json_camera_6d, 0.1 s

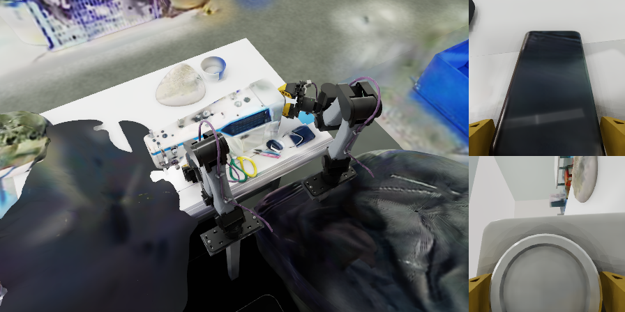R 172 -220 1228, -95 -25 18, 1 55 84, 80. L -143 26 1259, -32 -45 83, 93 -31 19, 80. Camera 1100, 0 -52 -85
{"right": {"position": [0.172, -0.220, 1.228], "rotation": [0.303, -0.799, 0.520, 0.011, 0.549, 0.836], "gripper": 0.080}, "left": {"position": [-0.143, 0.026, 1.259], "rotation": [-0.172, -0.834, -0.524, 0.931, -0.312, 0.191], "gripper": 0.080}}

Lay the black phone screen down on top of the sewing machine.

{"right": {"position": [0.170, -0.222, 1.226], "rotation": [0.328, -0.798, 0.505, 0.002, 0.535, 0.845], "gripper": 0.093}, "left": {"position": [-0.135, 0.032, 1.236], "rotation": [-0.178, -0.851, -0.494, 0.937, -0.300, 0.180], "gripper": 0.065}}
